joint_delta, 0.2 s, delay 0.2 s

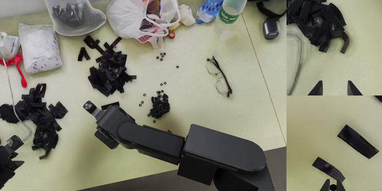R joints -59 12 81 -72 -64 -20 82, 473 -21 34, -2 0 -100, 63 -77 -1, 7. L joints 56 -55 -73 89 65 -27 -55, 448 257 96, 19 -32 -93, -87 -49 -1, 26. Camera 328 -66 926, 26 -6 -96, -21 -98 0

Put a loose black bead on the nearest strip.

R473500564499456498458495
